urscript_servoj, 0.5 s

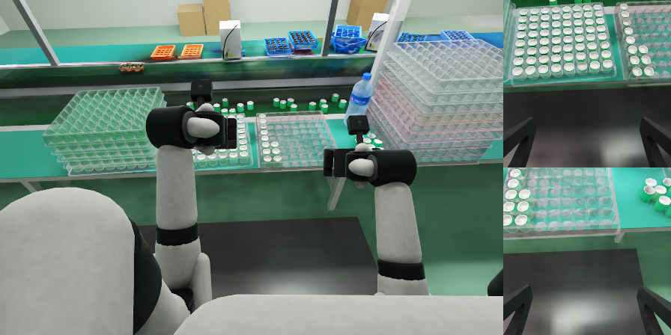R joints 14 1 -6 -137 -7 75 0, 545 -171 206, 75 -1 -66, 0 -100 1, 89. L joints 3 1 0 -142 19 90 19, 546 173 296, 75 0 -66, 0 -100 0, 89. Torso joints 704. Base. Camera 66 60 673, 70 2 -71, 1 -100 -2
servoj([0.2482, 0.0105, -0.1001, -2.3991, -0.1136, 1.3161, -0.0060]) # right
rq_move(2) # right
servoj([0.0593, 0.0148, -0.0076, -2.4807, 0.3370, 1.5655, 0.3389]) # left
rq_move(2) # left
set_torso([0.704])
set_base([0.000, 0.000, 0.0000])

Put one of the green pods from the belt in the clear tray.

set_base([0.025, 0.004, 0.0000])
